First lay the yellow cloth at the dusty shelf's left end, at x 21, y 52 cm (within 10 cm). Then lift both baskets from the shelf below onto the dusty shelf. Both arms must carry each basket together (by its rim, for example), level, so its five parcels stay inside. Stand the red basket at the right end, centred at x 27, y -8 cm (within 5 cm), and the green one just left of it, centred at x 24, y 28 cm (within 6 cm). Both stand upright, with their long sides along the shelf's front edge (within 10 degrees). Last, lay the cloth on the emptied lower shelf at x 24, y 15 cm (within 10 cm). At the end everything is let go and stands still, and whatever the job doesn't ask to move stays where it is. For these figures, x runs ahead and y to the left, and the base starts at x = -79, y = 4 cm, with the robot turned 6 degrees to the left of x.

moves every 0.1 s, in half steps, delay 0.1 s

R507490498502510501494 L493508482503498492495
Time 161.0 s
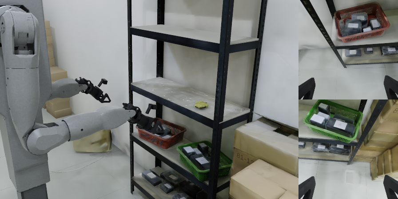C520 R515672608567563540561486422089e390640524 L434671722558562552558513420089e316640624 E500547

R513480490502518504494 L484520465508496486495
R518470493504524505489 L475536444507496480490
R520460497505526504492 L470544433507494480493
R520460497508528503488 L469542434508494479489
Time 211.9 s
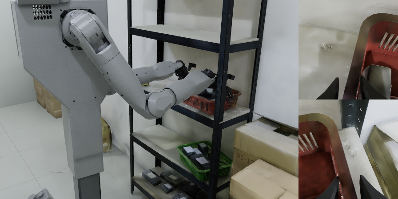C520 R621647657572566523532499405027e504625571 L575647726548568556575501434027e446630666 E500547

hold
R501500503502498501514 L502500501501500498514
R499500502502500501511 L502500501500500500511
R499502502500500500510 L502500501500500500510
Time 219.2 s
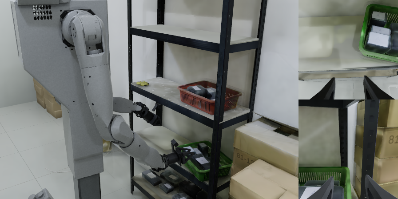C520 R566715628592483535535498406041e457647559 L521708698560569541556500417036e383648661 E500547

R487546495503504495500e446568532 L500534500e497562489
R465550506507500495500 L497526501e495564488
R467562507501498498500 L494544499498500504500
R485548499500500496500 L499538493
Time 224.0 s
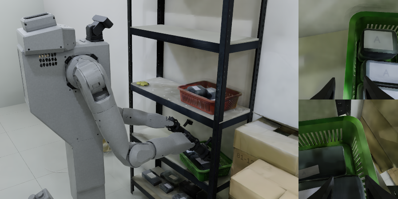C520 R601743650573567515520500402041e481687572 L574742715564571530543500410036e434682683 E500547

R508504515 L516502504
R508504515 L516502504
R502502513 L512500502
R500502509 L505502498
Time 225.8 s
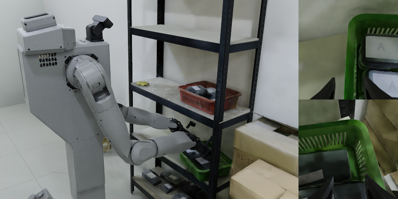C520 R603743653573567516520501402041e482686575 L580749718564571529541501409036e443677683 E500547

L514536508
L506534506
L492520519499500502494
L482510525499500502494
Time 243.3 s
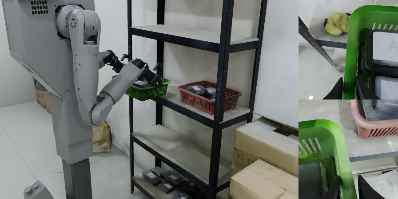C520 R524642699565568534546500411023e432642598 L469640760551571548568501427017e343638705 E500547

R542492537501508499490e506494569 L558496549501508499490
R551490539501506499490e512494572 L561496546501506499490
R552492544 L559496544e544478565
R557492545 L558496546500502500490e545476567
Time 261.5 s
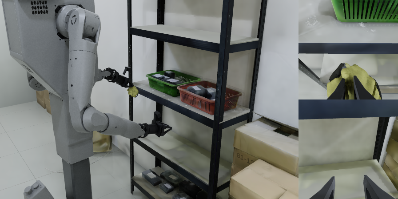C520 R536696660588509546546500411037e429636562 L477660747568554550559500419011e334637701 E500547

R504552501506500490500 L532548461500506500500
R506552500505500491500 L533552457499508501500
R508550499505502491500 L531552458499508501500
R508548499506502490500 L533550463500508500500
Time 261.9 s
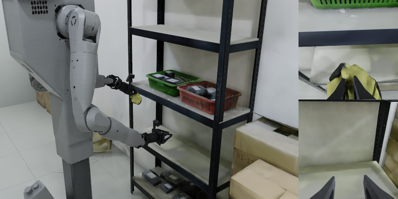C520 R537707659589501545545500411037e431639570 L484670739570554546555500416011e338638699 E500547

R507550501506500490500 L533550463500508500500
R506550502505500488500 L533550460499508501500
R507550501505502488500e520510579 L533548460499506501500
R509550502505502491500e496530580 L533548460499506501500
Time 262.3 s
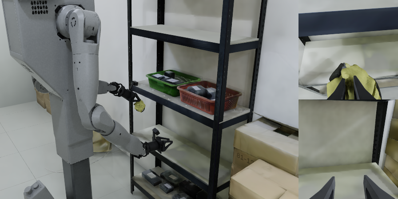C520 R537717658589492545546499411037e434642581 L490680731572555542550500414011e342640698 E500547

R506548505504502496500 L534548458499508499500
R496536510507502495500 L521536473
R491546508e447564551 L521542473500504500500
R491540498505502494500e448564537 L512534484e509566487
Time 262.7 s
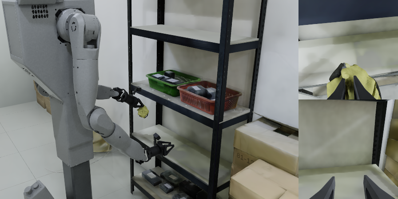C520 R540721658588487545546499411037e431649591 L494686725574554539547500412011e346647696 E500547

R490550496e462564531 L518544476499504501500
R483542507504500496500 L516532479
R493546502 L520544472499506501500
R498536496504500493500 L514532481
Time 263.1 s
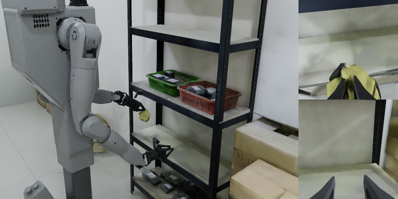C520 R538728659588484544544500410037e425659595 L497691721575555537544500410011e348657695 E500547

R505544491501502496500 L521542473500506500500
R504536490504502493500 L516532479
R502544491501502496500 L521542473500504500500
R498536493505500491500 L513534479e513566485
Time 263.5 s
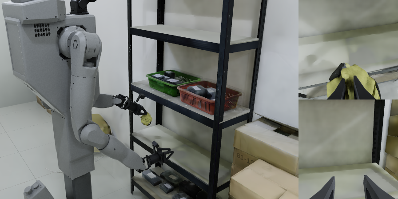C520 R539733658588480543544500410037e424669593 L500697717576555535542500409011e351668694 E500547

R501544493501500496500e504562474 L521542473499504501500
R501536490502500494500e502562467 L514532478
R505526491502500491500 L506524490
R505536488502502494500 L514532481500504500500
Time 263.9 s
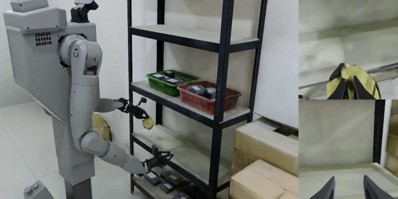C520 R539737658587476542544500410037e423679590 L503701713576556533540500408011e353678693 E500547

R501536493504502493500 L515530484
R501544493501502496500 L521542473499506501500
R499536492504500493500 L513536479
R501544493501500496500e514560467 L520542472500504500500
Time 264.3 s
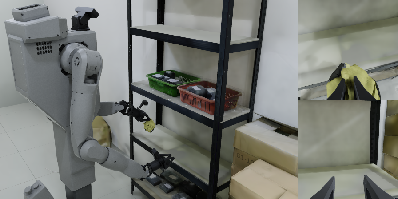C520 R540742656587473541542500409037e422688587 L506706709577556531537500407011e356688692 E500547

R501536493504500493500e512560462 L514532481
R506542490500500494500 L521542473500504500500
R508534485504500490500 L514534481
R502544491501502496500e527558457 L521542473499506501500e523562513
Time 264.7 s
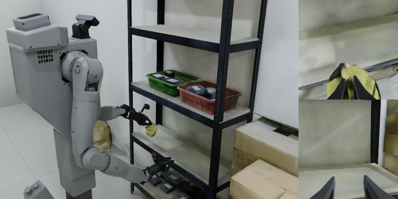C520 R541747655587469539541500409037e425698581 L509711705578556529535500406010e359698692 E500547

R500536494502500494504e529556449 L514532481e519562517
R505524494502496491504 L509520490
R512530484501502493500 L515530489500502500500
R504532490504500493500 L513530488
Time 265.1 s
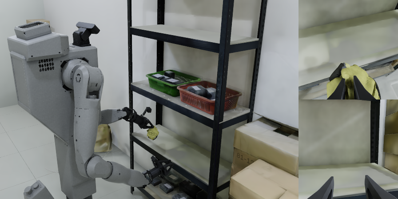C520 R541751655585465540542499409041e428707575 L511714703578556528533500406010e363708693 E500547

R501542493501502496500e536554460 L525540474500506500500e531560514
R496534499505498494500e535552454 L519534482e527560521
R505536494504496490500 L530540481500506500500
R519536482504502490500 L540550490501504501500
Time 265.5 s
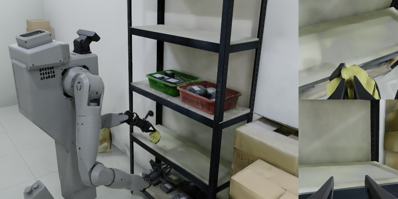C520 R540757655584462538541500409041e433715568 L515719698579556524529499404010e369717695 E500547

R512538489504500490500 L554554481500508500500
R506532500504498490500 L563552481499510501500e564550530
R510520501504496490500 L565548490499508501500e568546538
R513512498502498494500 L570538506501506501500
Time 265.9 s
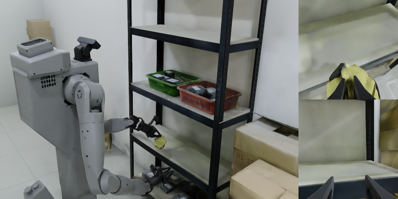C520 R539762654583459538541500409041e441721562 L526728693580557518523498403010e379724698 E500547

R512508495e486528504 L570536517503504500500
R504506498e467520516 L571534507500506500500
R493506505 L570530503500506500500e560480532
R483512507 L570526506500506500500e562476533
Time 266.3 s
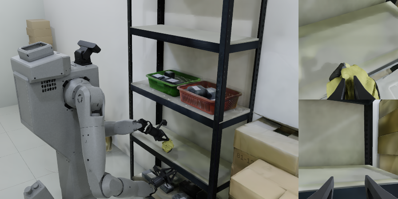C520 R543761653582457536540500408041e442725562 L539736696580557517521500402010e390724704 E500547

R492510501e468510512 L570522511500506500500
R500504497e464512516 L569524521503504500500
R501504493 L568530517501506501500
R489508509 L553540525500506503500
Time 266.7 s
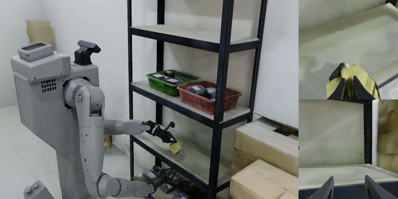C520 R542762652583457536540500408041e439726563 L552741698581557513516500401010e400719708 E500547

Re478510513 L542542540
R510498495e473510516 L523546555
R510498495e471512517 L511546560
R499504501e468512518 L501550562
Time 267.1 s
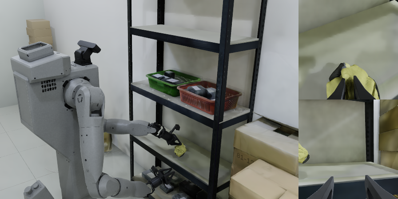C520 R542762652583457536540500408041e438726563 L558748706581557511514499401010e406716711 E500547

R496504504e468512518 L498550565
R499504501e468512518 L498548565
R496506499 L498546565
R488510505 L498540562
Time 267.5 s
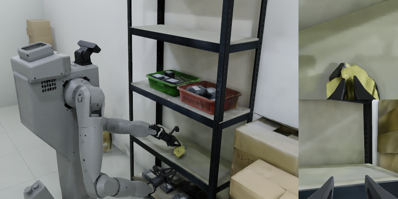C520 R541763654583458536540501408041e437726564 L558757718581558511514499401010e406714715 E500547

R504500496e486506507 L500536561
R518494486e484508510 L499532558
R505500497e478510513 L499526555
R490508505 L499518537
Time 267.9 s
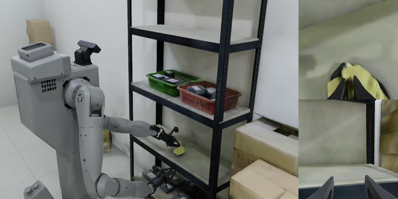C520 R545761651583456536539499408041e437726564 L559762728581557511514499401010e407712718 E500547

R480514514 L498518533
Re489506506 L498518530
R516494488e486508509 L498518533
R512496492e485508508 L497514524
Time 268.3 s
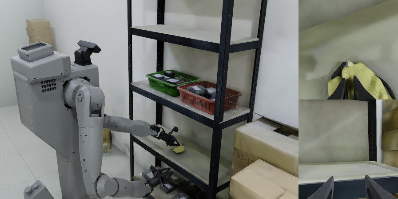C520 R542762653582457538541499409041e436726564 L559764734581557511514499401010e408711720 E500547

R496506502 L497514521
R482512514 L497514519
R496502504e488506508 L496514520
R512496492e486508509 L497514519
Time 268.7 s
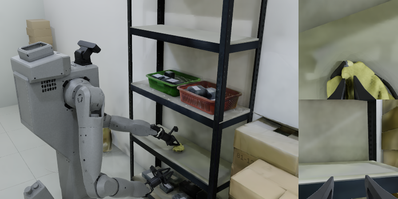C520 R540763655582458539542499409041e436726564 L559765737581557511514499401010e409710721 E500547

R508502491 L497514519
R493506507 L496514520
R499502504e489506506 L497512513
R507498498e484508512 L498510509
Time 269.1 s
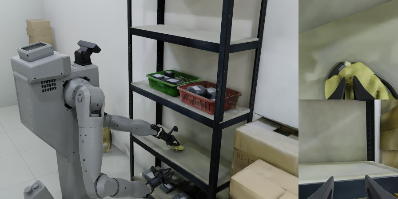C520 R541763654582458538542499409041e437726564 L559766739581557511514500401010e409709722 E500547

R505500494 L496510504
R490508505 L497508503
R496504504e490506505 L496508502
R505500497e484508510 L496508502
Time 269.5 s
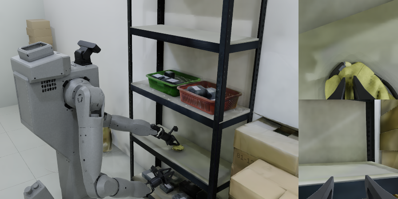C520 R540763654582458538542500409041e437726564 L559766740581557512514500401010e409709722 E500547

R505502494 L497508500
R496506502 L499506501
R496504504e490506505 L499504501
R507498495e486508509 L499504501
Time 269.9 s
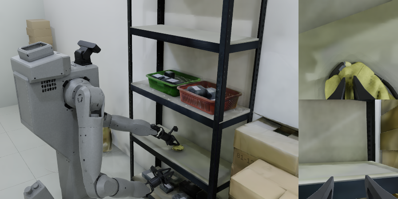C520 R540763654582458538542499409041e436726564 L559766740581557512514500401010e409709722 E500547

R505500494 L499504501
R491508508 L499504501
R495504506e489506506
R505500497e485508508
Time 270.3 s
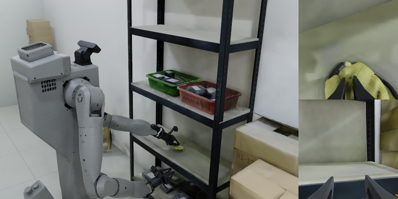C520 R540763654582458538542500409041e437726564 L559766740581557512514500401010e409709722 E500547

R505502494
R495506503
R497502503e490506505
R507498495e486508509
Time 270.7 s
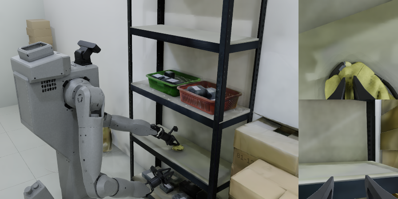C520 R541763654582458538542499409041e436726564 L559766740581557512514500401010e409709722 E500547

R504502496
R491508508
R496504504e489506506
R505500494e485508508
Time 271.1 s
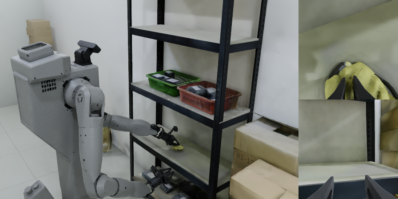C520 R540763654582458538542500409041e437726564 L559766740581557512515500401010e409709722 E500547

R505502491
R495506503
R499502504e492506506
R507500498e485508511
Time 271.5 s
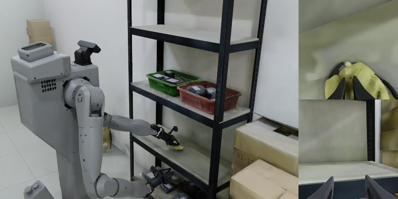C520 R541763653582458538542499409041e436726564 L559766740581557512515500401010e409709722 E500547

R504502496
R488508508
R497504503e489506506
R507500495e484508510
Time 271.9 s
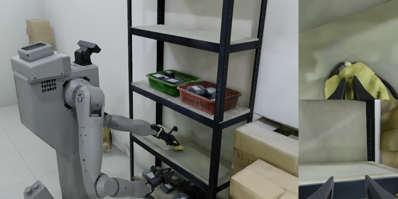C520 R540763654582458538542500409041e436726564 L559766740581557512515500401010e409709722 E500547

R507502493
R493506505
R496504504e490506505
R508498497e485508511
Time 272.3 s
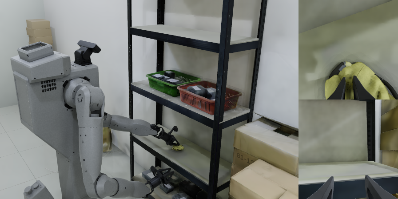C520 R541763654582458538542499409041e436726564 L559766740581557512515500401010e409709722 E500547

R504502496
R492506506
R495504506e490506505
R505500497e485508508
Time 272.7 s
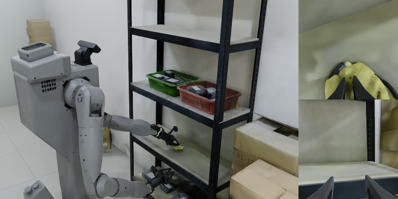C520 R540763654582458538542500409041e437726564 L559766740581557512515500401010e409709722 E500547

R504502493
R496506502
R499504501e490506505
R505498497e485508511
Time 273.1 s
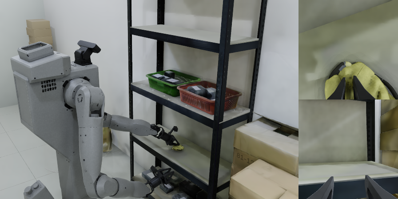C520 R541763654582458539542499409041e436726564 L559766740581557512515500401010e409709722 E500547

R504502496 L501502499500502500520
R489508509 L501502499500502500520
R496504504e495504503 L500504500500500500514
R507500493e489506506 L499504499
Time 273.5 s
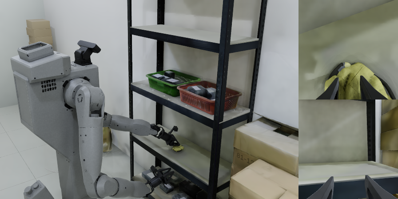C520 R540763654582458538542500409041e437726564 L559766740581557511514500401029e410709722 E500547

R507502493
R496506502
R496504504e489506506
R507498498e485508511 L493480499
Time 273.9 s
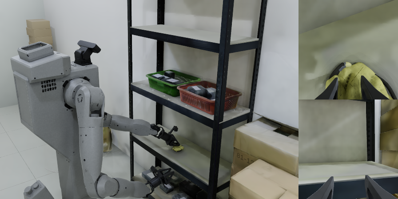C520 R541763654582458539542499409041e437726563 L559766740581557512514500401029e408709723 E500547

R505502494 L486456498
R488510508 L469444496
R496504504e489506506 L453442499
R508498494e482508511 L442460497
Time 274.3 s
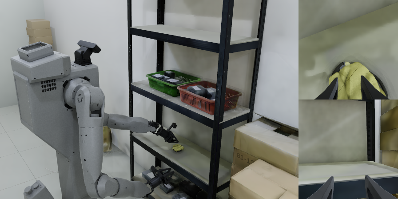C520 R540763654582458538542499409041e437726563 L554756739581557512514500401029e402711726 E500547

R507500493 L436480494
R490508505 L457496494
R496504504e489506506 L461498495
R505500497e482506511 L463494497499500501500
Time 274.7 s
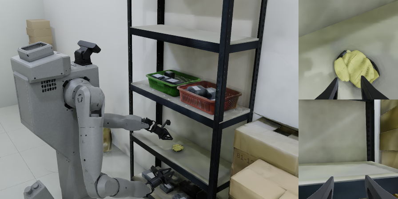C520 R540763654583458538542500409041e437726564 L544754739580559512515501401029e391714729 E500547

R505500494e485506511 L467482492
R495506503 L477492499
R493508505 L480496501
Re489506506 L481496497
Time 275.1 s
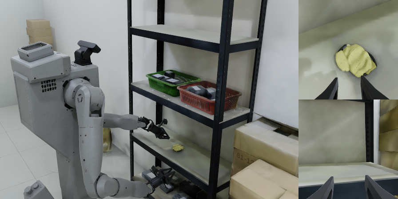C520 R540764654583458537541501409041e437726564 L539751738580558512514500401029e386715730 E500547

R510496495e486506509 L483494495
R508496497e482508514 L486494498
R496506499 L486496498
R482512511 L486496498499500501500
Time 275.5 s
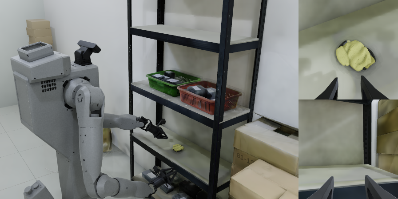C520 R543762652583457536540500408041e437726564 L536750737581558512514500401029e383715730 E500547

R497504503e488506508 L484496497
R509498492e485506511 L490496499
R508500491 L496498502
R493506505
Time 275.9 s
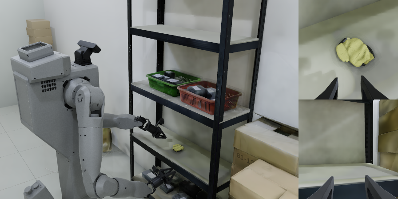C520 R542762652583457536540500408041e436726564 L534750737580559511514500401029e381716731 E500547

R499504504e491506508
R504500498e484508512
R504502496
R493506505
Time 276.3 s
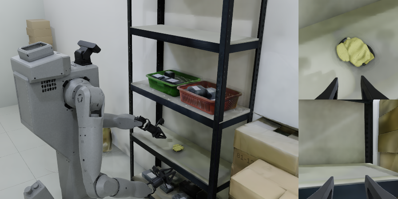C520 R543762652583457536540500408041e437726564 L534750737580559511514500401029e381716731 E500547

R498504506e489506506
R505500497e484508512
R505500494
R492508506
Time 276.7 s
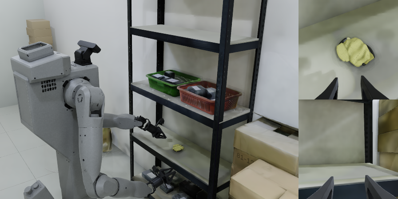C520 R542762652583457536540500408041e436726564 L534749737580559511514500401029e381716731 E500547

R497504503e489506506
R508498494e484506510
R505500494
R491508508
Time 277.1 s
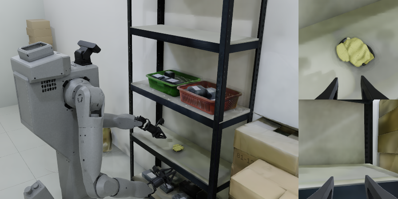C520 R543762652583457536539500408041e437726564 L534749737580559511514500401029e381716731 E500547

R495506506e489506506
R507500495e484506510
R507500493
R496504502
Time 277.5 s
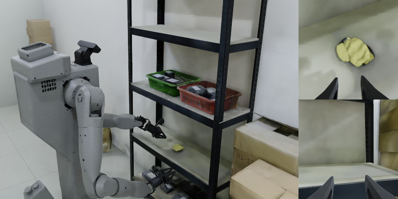C520 R542762652583457536540500408041e436726564 L534749737580559511514500401029e381716731 E500547

R496504504e490504505
R505500497e484508512
R504502496
R489508506
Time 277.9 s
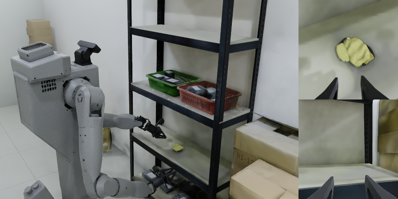C520 R543762652583457536540500408041e437726564 L534749737580559511514500401029e381716731 E500547

R496504504e489506506
R507500495e482508511
R507502493
R493506505
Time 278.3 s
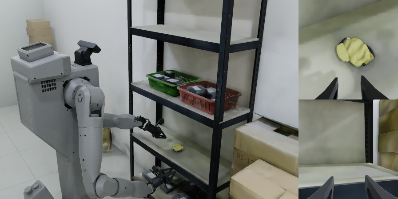C520 R542762652583458536540500408041e436726564 L534749737580559511514500401029e381716731 E500547

R497502503e489504506
R508498497e484508512
R504502496
R488508508
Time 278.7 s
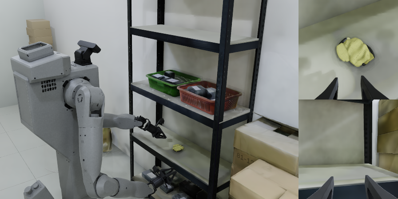C520 R543762652583457536539500408041e437726564 L534749737580559511514500401029e381716731 E500547

R496504504e489506506
R508500494e484506510
R507502493
R493506505
